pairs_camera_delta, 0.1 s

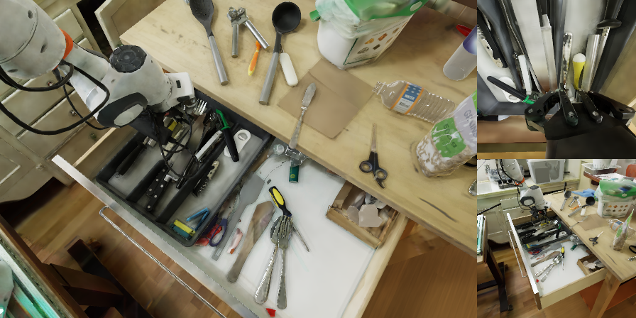R -174 -115 926, 13 24 96, -85 -47 23, 19. Camera 850, 0 -45 -89

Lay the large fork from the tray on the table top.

position x=+2 y=+2 z=+10 rotation rx=+0.0 ry=+0.0 rz=+0.0
